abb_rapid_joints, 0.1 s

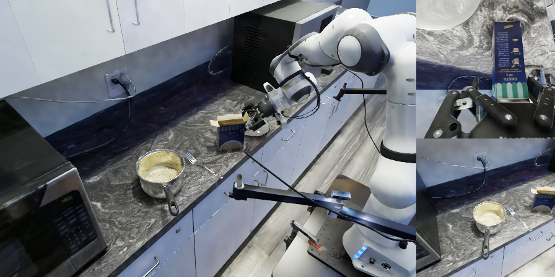R joints -12 20 -16 -124 82 119 -138, 593 -112 101, 54 63 -55, -76 65 1, 84. Camera 57 716 798, 51 -60 -62, -76 -65 0
MoveAbsJ [-12.2,19.6,-16.2,-124.1,81.9,118.9,-137.7], vmax, fine, tool0;
g_MoveTo 83.6;

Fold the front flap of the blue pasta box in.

MoveAbsJ [-12.1,18.8,-16.1,-124.9,81.5,119.5,-137.5], vmax, fine, tool0;
